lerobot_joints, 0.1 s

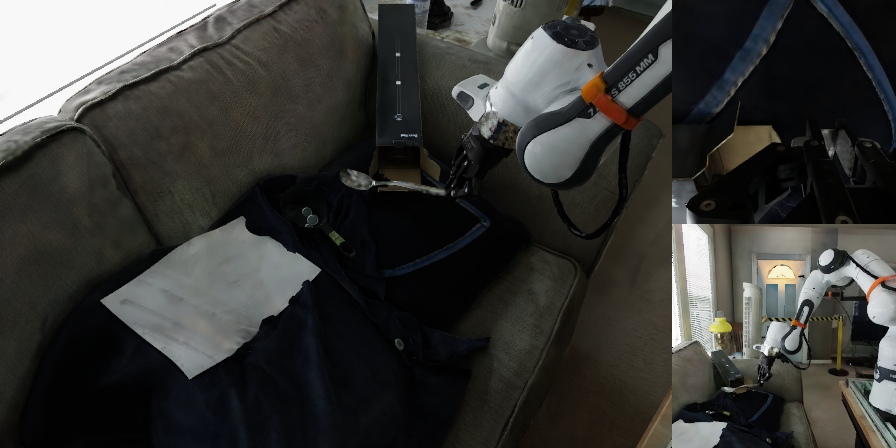R joints -60 44 26 -125 -44 175 -39, 534 -229 156, 29 6 -95, -62 77 -15, 17. Camera 213 398 818, 46 -48 -74, -72 -69 0
{"j1.pos": -59.6, "j2.pos": 44.4, "j3.pos": 25.9, "j4.pos": -125.0, "j5.pos": -43.6, "j6.pos": 175.1, "j7.pos": -39.3, "grip.pos": 19}

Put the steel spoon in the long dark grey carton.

{"j1.pos": -59.3, "j2.pos": 41.7, "j3.pos": 25.4, "j4.pos": -126.9, "j5.pos": -43.4, "j6.pos": 174.3, "j7.pos": -38.3, "grip.pos": 0}
